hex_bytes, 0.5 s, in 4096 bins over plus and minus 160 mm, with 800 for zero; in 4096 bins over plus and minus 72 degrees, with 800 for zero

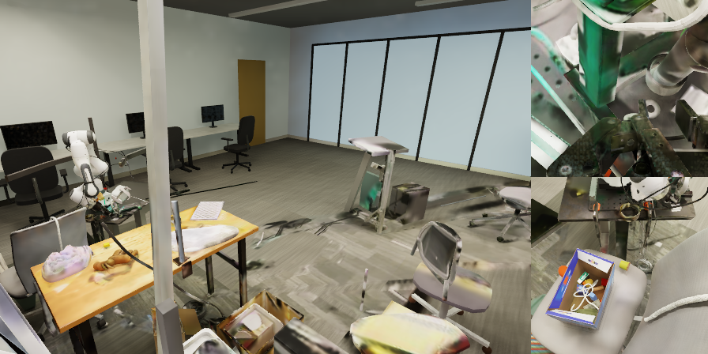R -1286 1105 2159, 54 73 42, 61 0 -79, 33. Camera 1003, 0 34 94, 100 0 0

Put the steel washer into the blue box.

7D77DB8ED800800800A0B
